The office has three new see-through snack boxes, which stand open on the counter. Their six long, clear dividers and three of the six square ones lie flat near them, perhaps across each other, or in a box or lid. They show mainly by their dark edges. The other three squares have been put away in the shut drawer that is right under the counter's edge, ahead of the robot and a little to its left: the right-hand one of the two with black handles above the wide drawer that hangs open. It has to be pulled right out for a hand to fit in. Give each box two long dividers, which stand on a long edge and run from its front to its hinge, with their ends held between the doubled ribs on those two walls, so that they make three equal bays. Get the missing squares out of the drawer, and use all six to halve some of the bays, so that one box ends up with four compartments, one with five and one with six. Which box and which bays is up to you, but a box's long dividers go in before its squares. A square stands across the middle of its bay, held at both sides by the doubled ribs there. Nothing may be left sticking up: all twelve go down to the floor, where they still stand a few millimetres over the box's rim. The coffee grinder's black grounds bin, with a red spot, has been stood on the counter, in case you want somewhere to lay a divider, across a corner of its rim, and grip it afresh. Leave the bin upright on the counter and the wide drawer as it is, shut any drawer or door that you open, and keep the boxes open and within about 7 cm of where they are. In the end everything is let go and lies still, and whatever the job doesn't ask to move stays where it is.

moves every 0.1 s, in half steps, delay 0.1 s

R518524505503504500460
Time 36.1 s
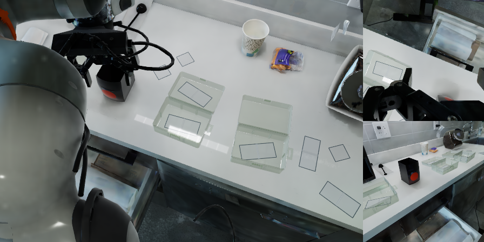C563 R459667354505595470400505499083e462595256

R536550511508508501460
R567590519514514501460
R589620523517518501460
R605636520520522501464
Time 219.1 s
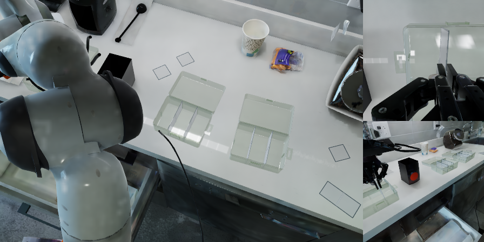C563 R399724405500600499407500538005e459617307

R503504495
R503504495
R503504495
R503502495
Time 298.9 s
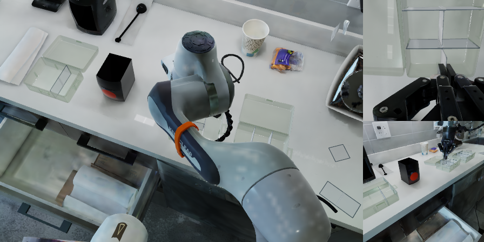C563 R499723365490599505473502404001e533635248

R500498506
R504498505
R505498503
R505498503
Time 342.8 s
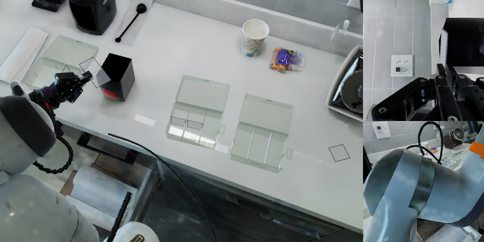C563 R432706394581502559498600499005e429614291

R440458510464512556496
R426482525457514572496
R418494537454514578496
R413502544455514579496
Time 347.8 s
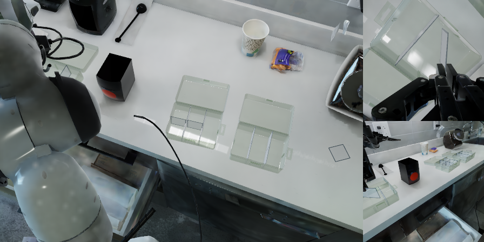C563 R387720408502600499406501466005e441619306

R502522506506520498496
R502518506505542496496
R504516505505558496496
R501514504503564497496
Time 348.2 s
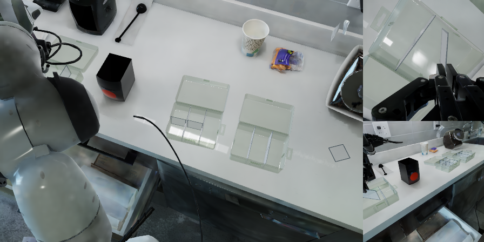C563 R388721409503600500402503482005e440619306

R500514503503564500496
R498514501503562500496
R498514501501554502496
R497514503501548502496
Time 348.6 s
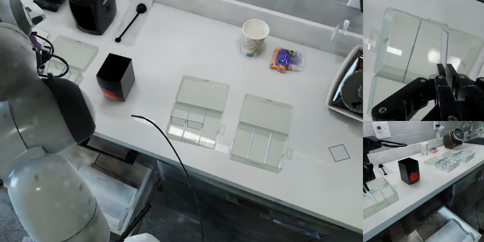C563 R388721409504600500401504514005e439619305

R496514501500542500496
R497514503500540500496
R497514503500528500496
R498514501500516500496
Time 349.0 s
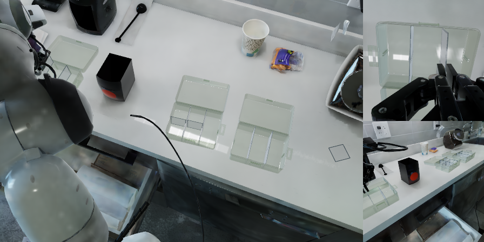C563 R388721409504600500406503534005e438619305

R498514501500506500496
R498514501
R497514500
R496514501
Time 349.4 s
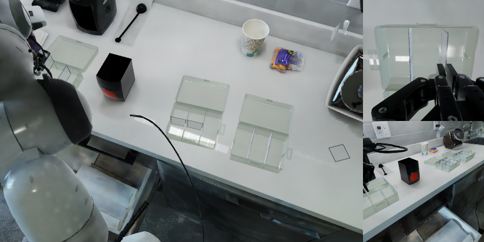C563 R388721409504600500407504536005e438620305

R496512501
R497508503
R497504503
R498500504
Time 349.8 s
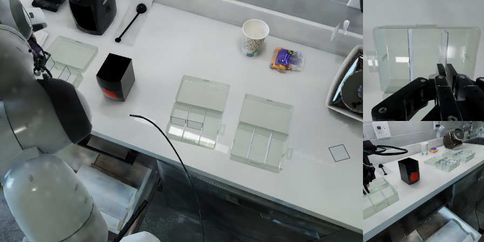C563 R388723409504600499407504536005e438620305

hold
hold
hold
R500500500
R500502500
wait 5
R500504500
R500506500
R500506500
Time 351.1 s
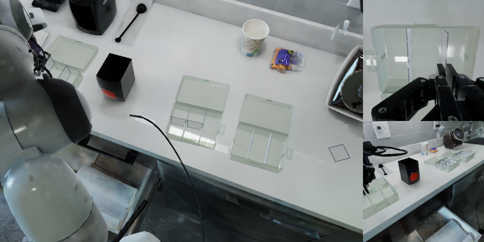C563 R388723409504600500407503536005e438620305

R502504499
R502504499
R502504499
R502508499
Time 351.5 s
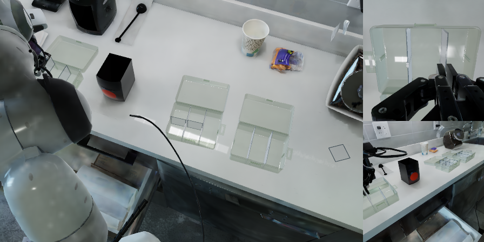C563 R387724410504600500407503536005e437621306

R502510499
R502512499
R502512499
R500512497
R502508496
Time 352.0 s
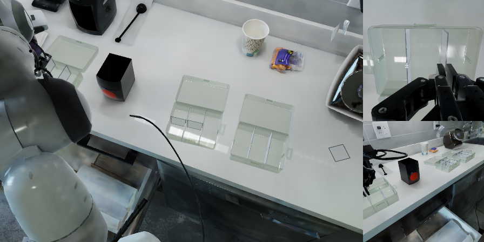C563 R387726410504600500407503536005e437621306

R502506496
R502502496
R502500496
R502500496
R502500496
R502500496
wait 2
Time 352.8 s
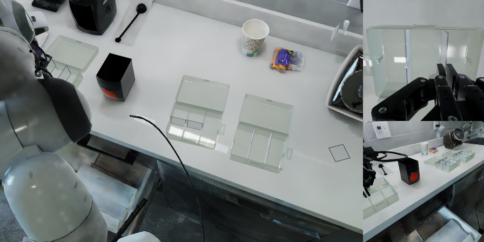C563 R387727410504600500407503536005e437621306

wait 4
R502500499500502500496
R502504499
R501510502
R501516502
R501520502
R501522502
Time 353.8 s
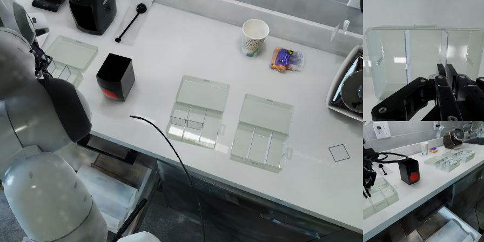C563 R388728409503600500407503536005e437621306

R500522503
R500522506
R500522506
R498520507
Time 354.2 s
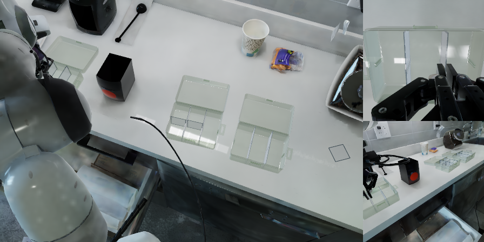C563 R388730409503600500407503536005e437622307

R498516507
R499514508
R499510508
R499510508
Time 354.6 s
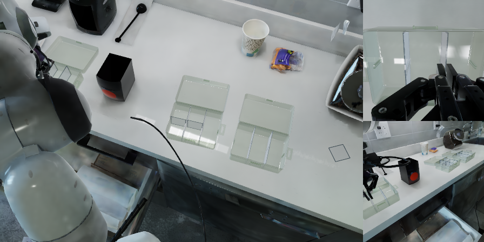C563 R388731409503600500407503536005e437622307

R499510508
R498510507
R498506507
R497502508
R495502507
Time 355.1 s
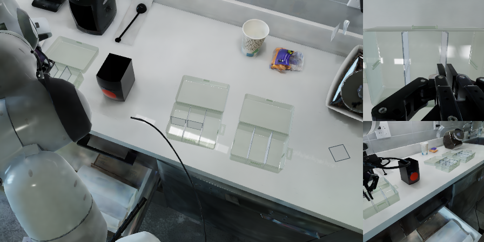C563 R388732409503600500407503537005e437622307

R497502505
R498502504
hold
hold
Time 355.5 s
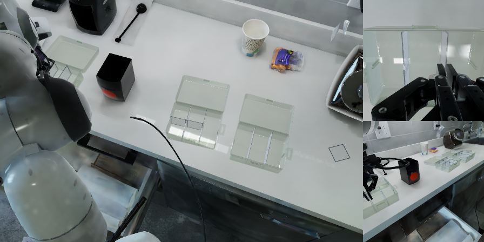C563 R388732410503600500407503537005e437623307

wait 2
R500502497
R500502497
R500502497
R502502496
R502502496
R502502496499502498518
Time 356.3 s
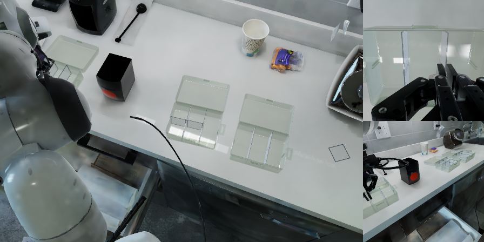C563 R387732410503600500407503537005e436623308

R502502496499502498518
R500502497499500498516
R500494500500500500507
R500486503
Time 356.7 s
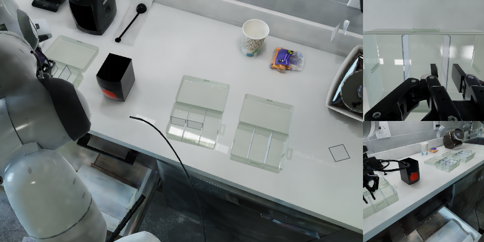C563 R387734409504600499407504537022e436624308

R501484504
R501486502
R503492497
R503494495
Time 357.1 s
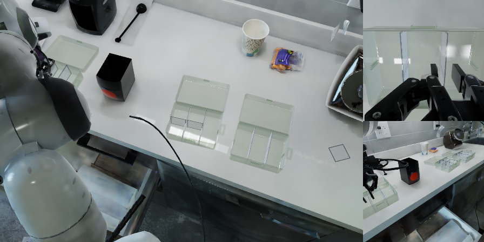C563 R387732410504600500407504538022e436624308

R503496495
R503496495
R503470495
R503444495
R533418487500504500540
R564402479501510502540
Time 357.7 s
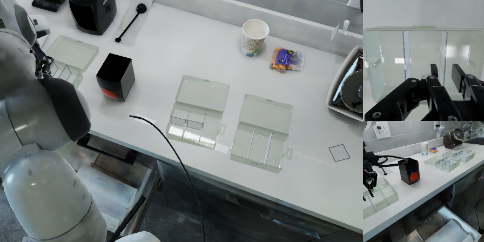C563 R388727410504600499408504538025e438621306

R606404466501516502540
R636412452500520503534
R657430439500522503526
R665444430498520504517
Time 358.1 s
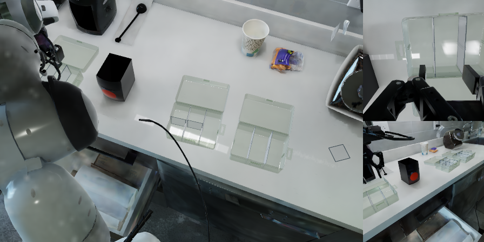C563 R405712408504600500412504547059e444612298

R666464426498518504509
R665478424498516504500
R665492427501516504500
R663500431503514503500
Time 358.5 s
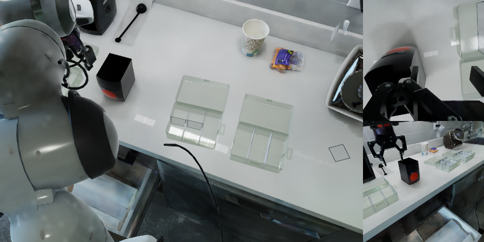C563 R432706399505600497418505557068e454604287

R662504436504514505500
R661506441507512505500
R662506445508512503500
R662504448508512503500
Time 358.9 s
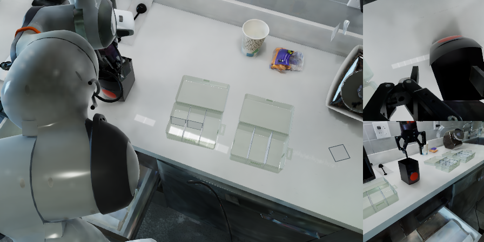C563 R458707390503600495424505565068e461600278

R663502450508512501500
R663502453508512501500
R665502454509512498500
R666502456509512498500
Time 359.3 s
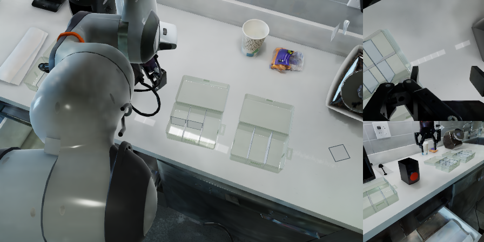C563 R483707382500600495432504573068e467598272

R667502457507512496500
R670500457507510496500
R671502459507510496500
R673504460508510493500
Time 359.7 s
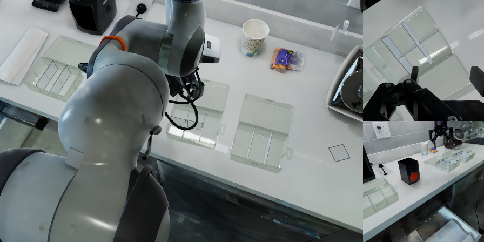C563 R509707373499600496439503579068e471597269

R672508463508512493500
R674512467506512495500
R678520472506512495500
R682526476503512495500
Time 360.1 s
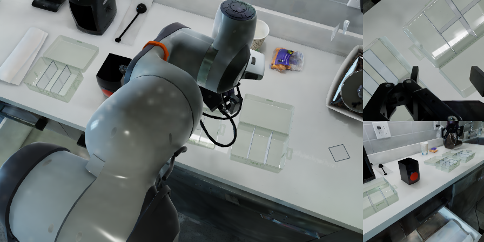C563 R533707364498600498447501585068e475598269

R685532481503514495500
R688536484502514493500
R691542484502514493500
R695546483499512493500
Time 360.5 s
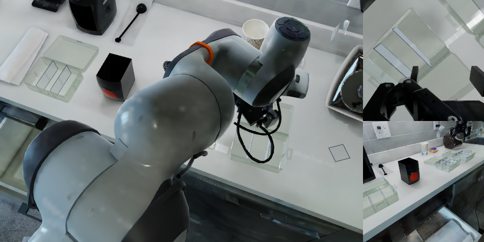C563 R557710357497600499456499590068e480601277

R697552482499512493500
R697556479498512491500
R694562479496512493500
R692566476496512495500
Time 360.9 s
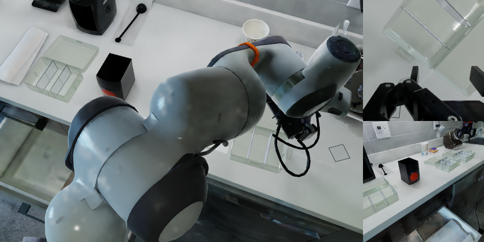C563 R583716350499600501465499594068e488608288

R689570476496512495500
R687574477496510498500
R670574481496508498500
R654572487497506500500
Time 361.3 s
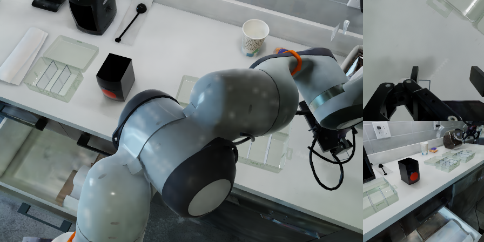C563 R607724343499600500474500597068e501620297

R622560497497504500500
R596548503
R563534511
R540522515
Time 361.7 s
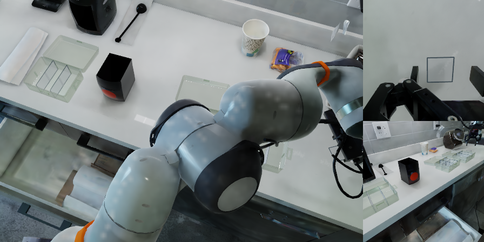C563 R621731340499600499479501598068e511631300

R526516517
R518512514
R515512511
R514512507
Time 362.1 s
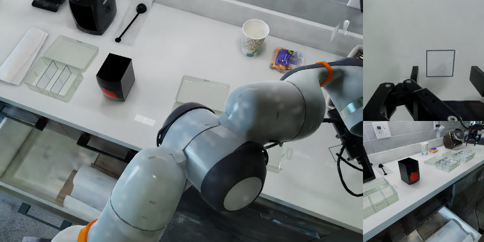C563 R623731342499600499477501597068e514634300

R510510502
R506506500
hold
hold
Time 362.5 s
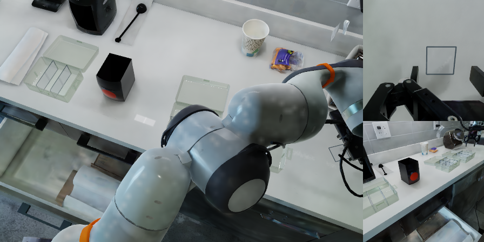C563 R624733342500600499476501597068e515636300

R497498503
R496498501
hold
hold
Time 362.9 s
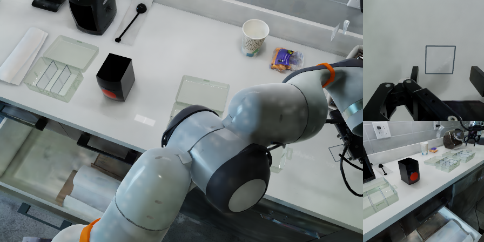C563 R624733342499600499476501597068e515636301

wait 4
R496524498
R497548500
R499560498
R504564499
R511554498
R514542498502500493500
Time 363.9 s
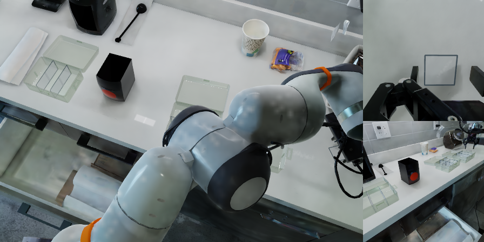C563 R622741342497600498476501597068e516638302

R514524498502500493500
R513514499503500495500
R511506498
R513506499
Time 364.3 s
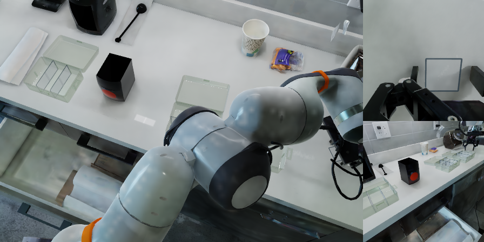C563 R623743342498600498476501597068e516640302

R511506498
R511506498
R509506498
R504504499
R501502502499500498460
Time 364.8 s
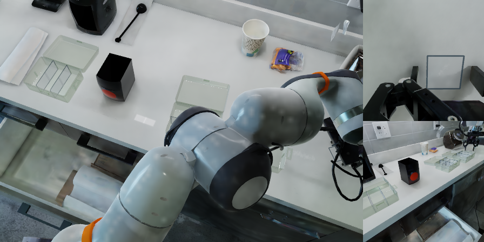C563 R624744342500600499476501597068e516640302

R498500501500500500460
R498498501500500500460
R497502500500500500460
R496506501498500501460
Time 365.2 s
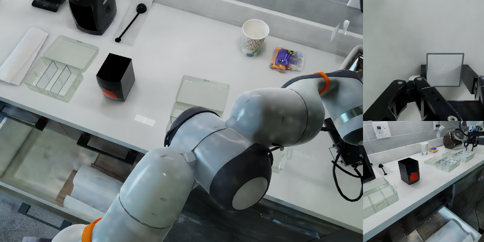C563 R625743342500600500476500597047e516639302

R496506501498500501460
R496506501498500501460
R496506501
R496506501
R496506501
R496506501
R496506501
R496506501
R496506501
R496506501
R496506501
R496506501
R496506501
R496506501
R496506501
R496506501
R496506501
R496506501
R496506501
R491474502
R487444503498498501490
R444412515498484501490
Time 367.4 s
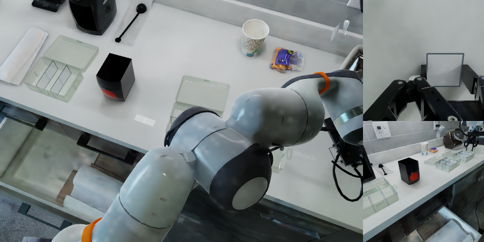C563 R624743343500600500476500597047e515638302

R404384523498472501490
R364368526498462501490
R335366525498458501490
R322374518498456501490
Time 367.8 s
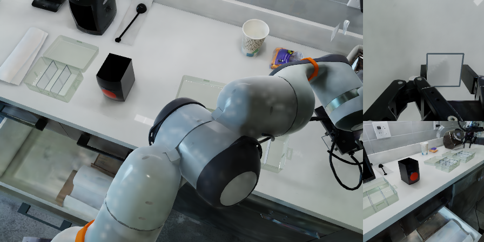C563 R611729351501600499460501592047e506628300

R321382511500454503490
R322394510501452502490
R327404508501452502490
R328414510502450499490
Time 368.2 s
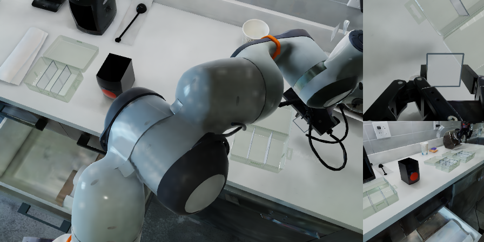C563 R585715358500600498439501579047e491612293

R328424513502450499490
R326434517502450499490
R327444518504448499490
R330456519504448499490
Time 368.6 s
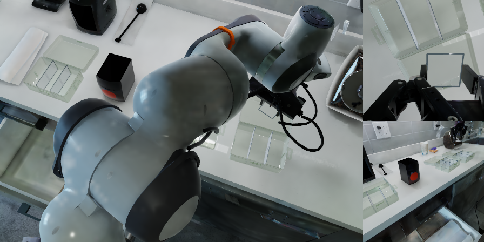C563 R557707365500600497420501560047e481603282

R334464520504448499490
R338472522506448498490
R341478525505448496490
R344484525505448496490
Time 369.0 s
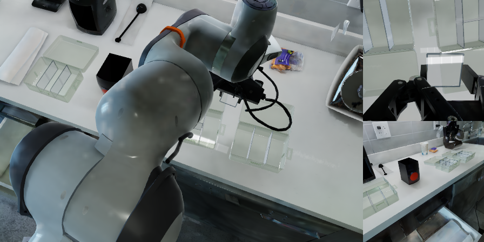C563 R529704372499600498406500535047e474599274

R347484528505448496490
R351486530503450497490
R352484531503450497490
R355484534503450497490
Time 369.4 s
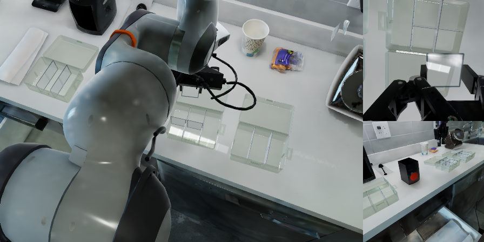C563 R501704378499600498400499508047e470598270

R357484537505448496490
R357484540505448496490
R358486545505450496490
R359486549503450497490
